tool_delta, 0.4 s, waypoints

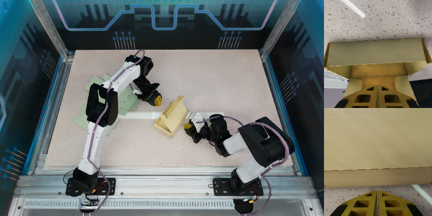R 110 915 430, -73 46 50, 58 3 82, 0. L -18 863 521, 53 77 -35, 60 -4 80, 0. Camera 946, 0 86 50, 100 0 0

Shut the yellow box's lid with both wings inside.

R515501503500505497500 L505495506504493495501
